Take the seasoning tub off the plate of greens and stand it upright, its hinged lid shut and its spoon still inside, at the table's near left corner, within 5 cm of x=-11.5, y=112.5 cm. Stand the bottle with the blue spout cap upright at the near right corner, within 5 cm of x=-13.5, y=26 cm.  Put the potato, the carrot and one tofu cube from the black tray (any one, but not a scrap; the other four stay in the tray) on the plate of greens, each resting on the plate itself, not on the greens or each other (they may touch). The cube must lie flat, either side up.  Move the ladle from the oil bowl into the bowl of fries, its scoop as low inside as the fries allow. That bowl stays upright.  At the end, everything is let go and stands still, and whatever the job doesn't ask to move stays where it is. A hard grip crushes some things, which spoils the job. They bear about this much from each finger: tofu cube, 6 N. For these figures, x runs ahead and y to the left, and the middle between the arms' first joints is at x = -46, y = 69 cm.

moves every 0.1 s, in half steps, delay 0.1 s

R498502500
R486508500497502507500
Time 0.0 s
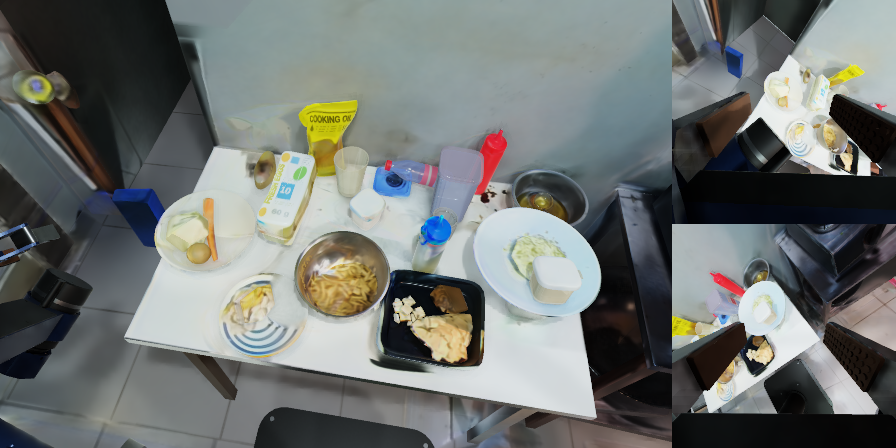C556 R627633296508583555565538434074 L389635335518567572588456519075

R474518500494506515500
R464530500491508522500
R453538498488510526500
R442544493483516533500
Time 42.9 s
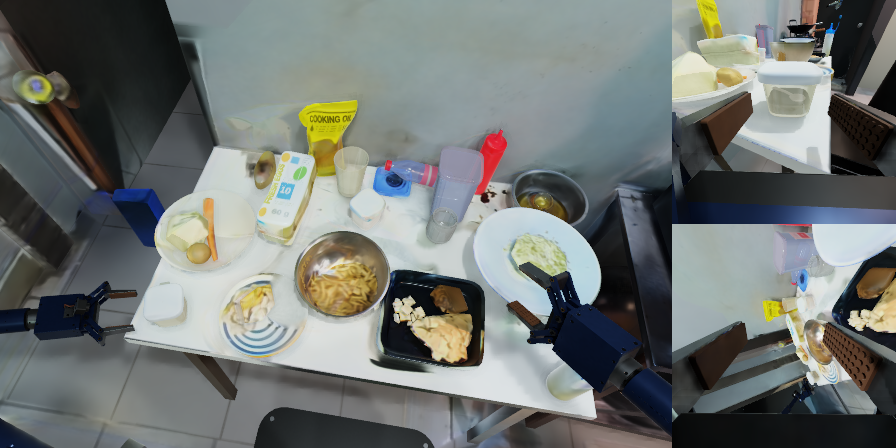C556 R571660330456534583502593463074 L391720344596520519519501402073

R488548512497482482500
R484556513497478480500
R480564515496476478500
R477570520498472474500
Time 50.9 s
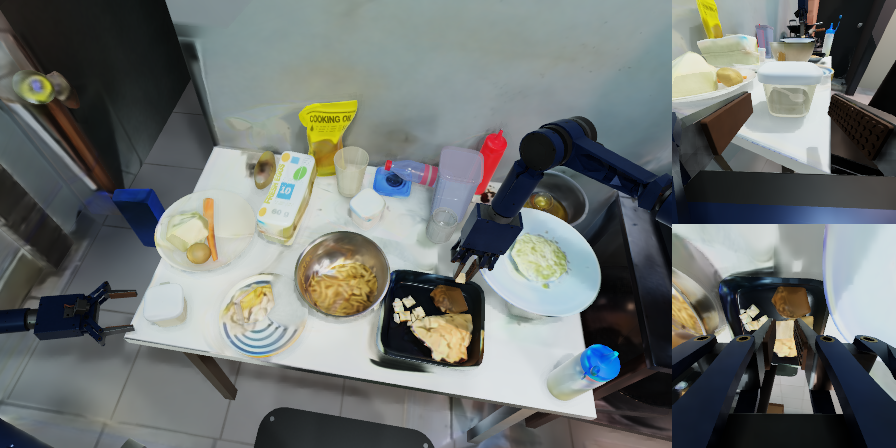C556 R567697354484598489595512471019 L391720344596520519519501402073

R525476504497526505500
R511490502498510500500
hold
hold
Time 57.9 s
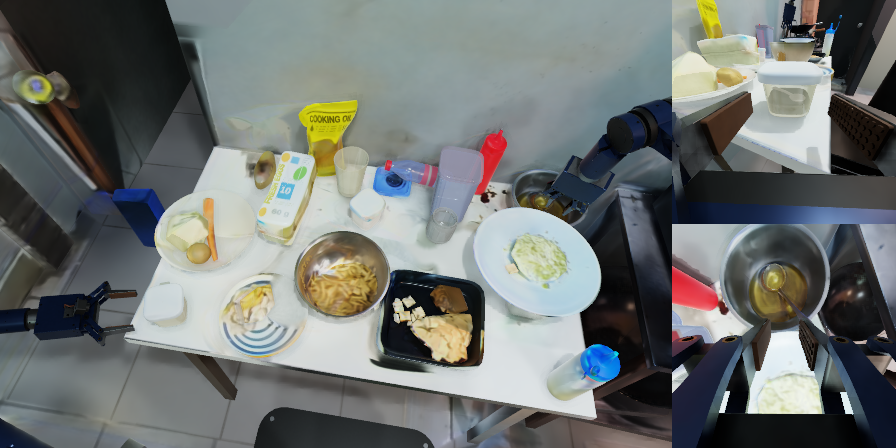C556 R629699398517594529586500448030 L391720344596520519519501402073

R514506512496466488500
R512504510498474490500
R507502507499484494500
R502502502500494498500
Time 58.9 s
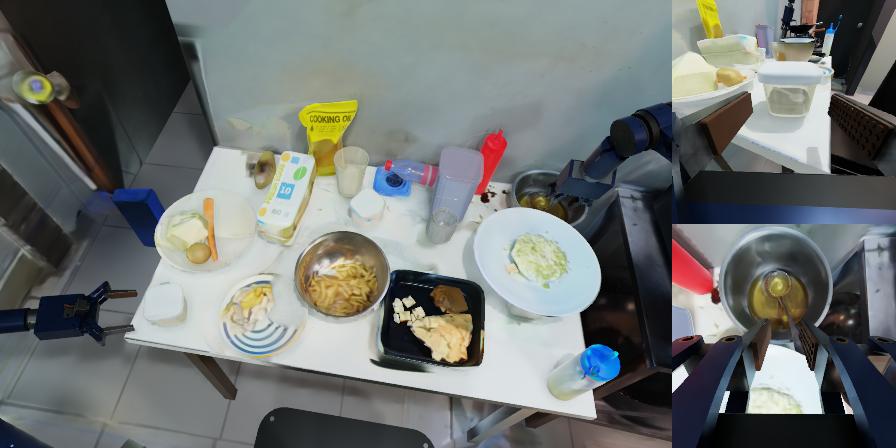C556 R631700401517593532595493468030 L391720344596520519519501402073

R510522513505490507500
R512524512505490507500
R509516505503496504500
R509514505503496504500
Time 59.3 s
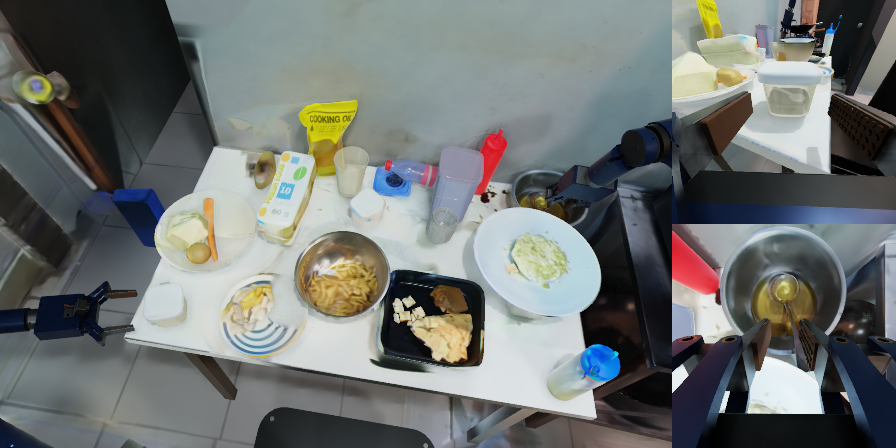C556 R633705403511593536597499474030 L391720344596520519519501402073

R508518513505492507500
R512522512505492507500
R512524510505492505500
R507516505503496504500
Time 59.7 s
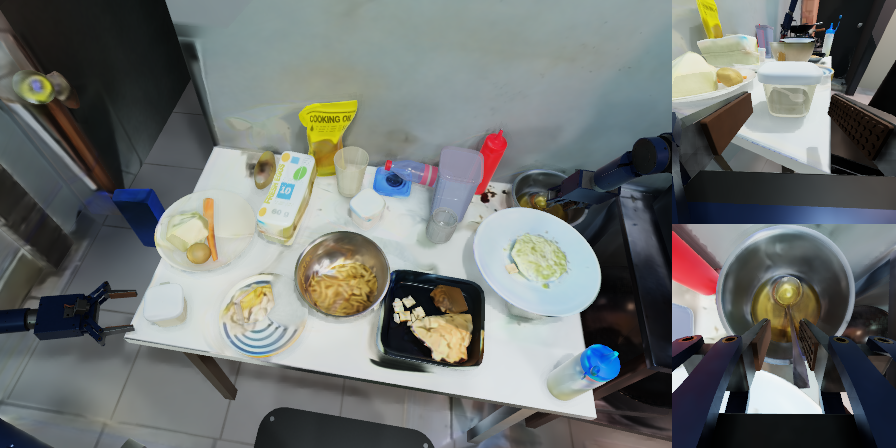C556 R634709406504592540598505481030 L391720344596520519519501402073

R507514505503494504500
R508520513505490505500
R510524513505492507500
R512524512505492507500
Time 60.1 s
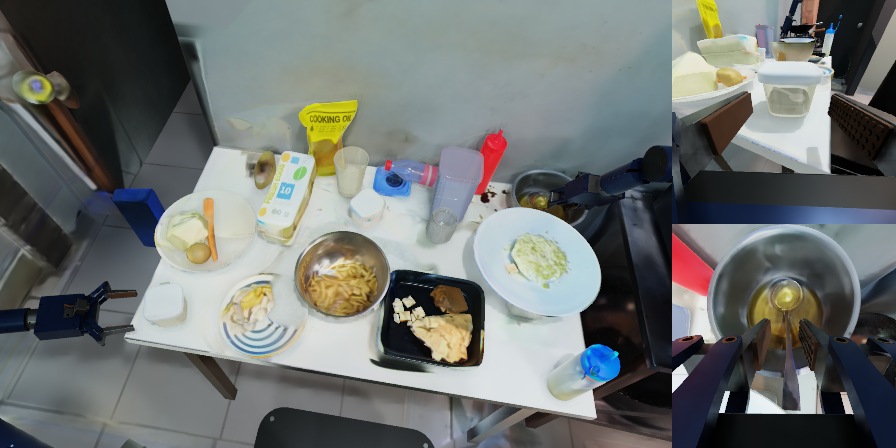C556 R636712408497590543599509486030 L391720344596520519519501402073

R503514506503496506500
R501516504
R500522510
R496524513
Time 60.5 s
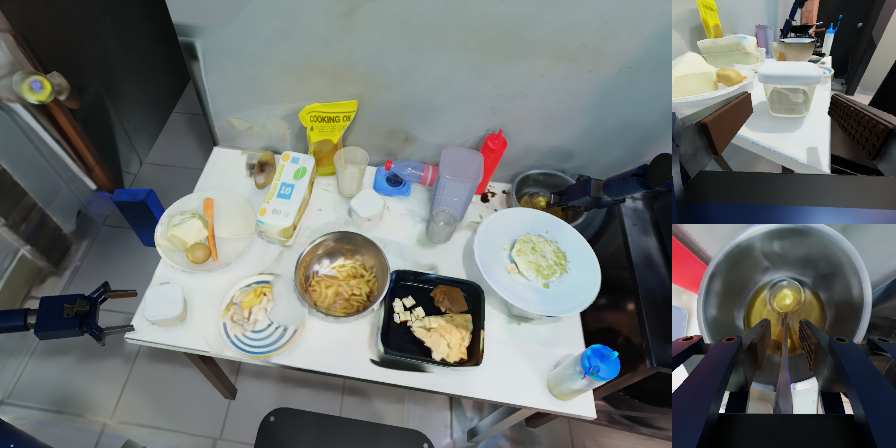C556 R637716410495589544599512488030 L391720344596520519519501402073

R496526511
R496528511
R496526511
R495520509
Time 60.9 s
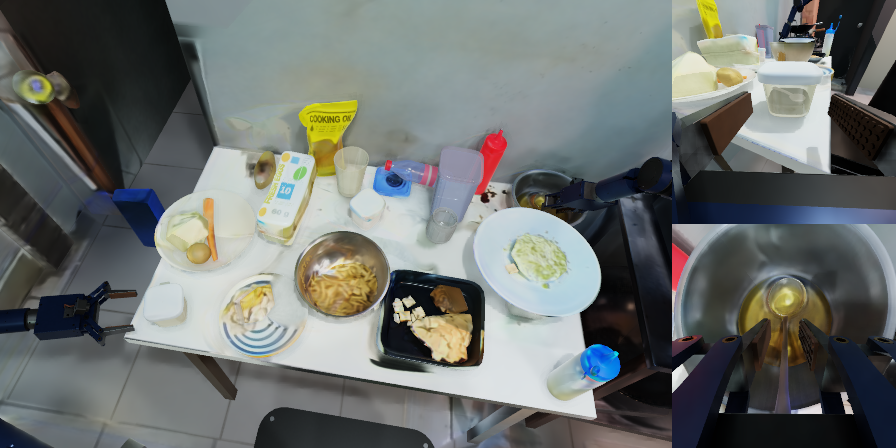C556 R637722413495589544599512488030 L391720344596520519519501402073

R495516507
R497514507
R498508502500500500495
R498502498500498500495
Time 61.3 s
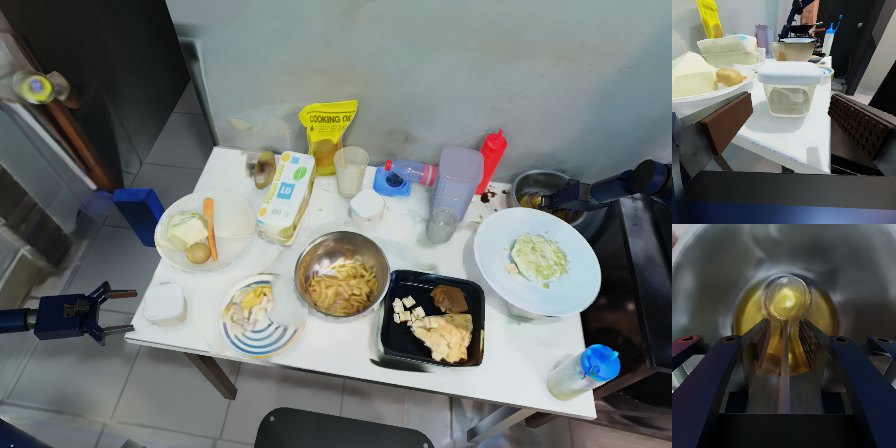C556 R637724414495589544599512488029 L391720344596520519519501402073

R502500500500500500489
R500500500500500500489
R498500500500500500489
R500500500500500500491
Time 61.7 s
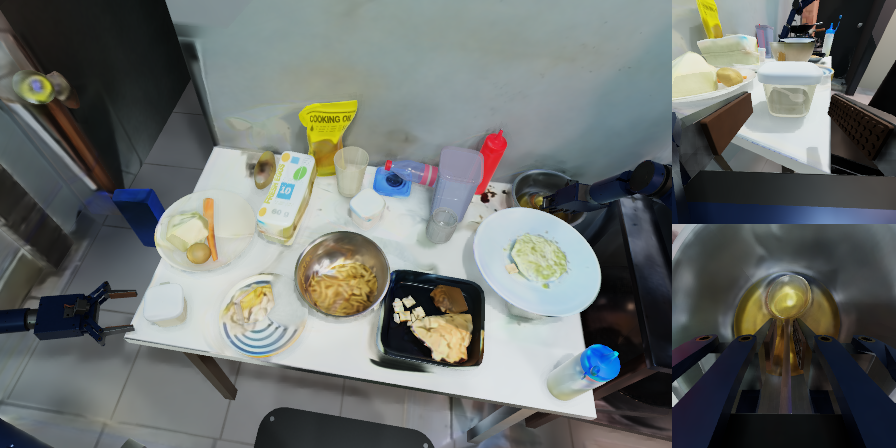C556 R636724414494589544599512488014 L391720344596520519519501402073

R500500500500500500493
R500500500500500500495
R500500500500500500495
R500500500500500500495
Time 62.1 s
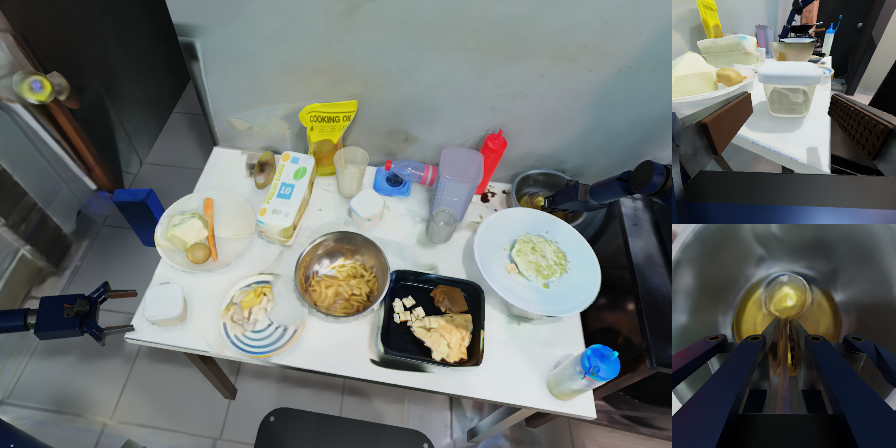C556 R636724414494589544599512488008 L391720344596520519519501402073

R500500500500500500495
R507494505506488497505
R513486508509474494500
R519484507511472494500
R517486507513474494500
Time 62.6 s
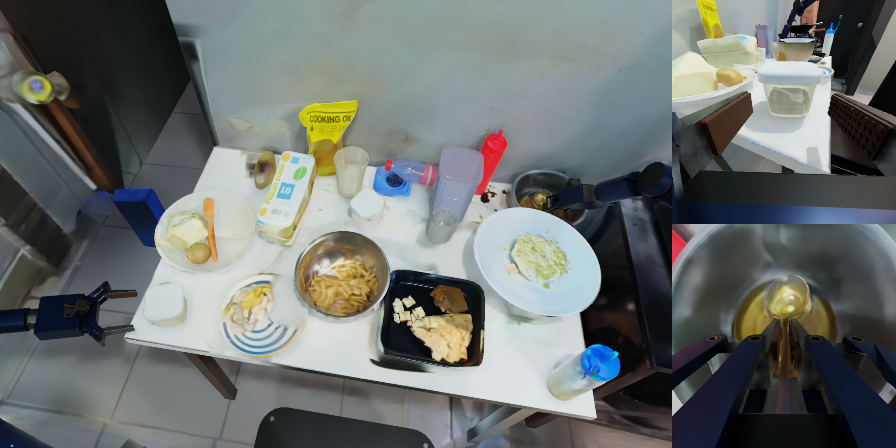C556 R638722416490587549600508505009 L391720344596520519519501402073

R513484496504488499500
R508478487494502503500
R504474487492506501500
R502474489492504501500
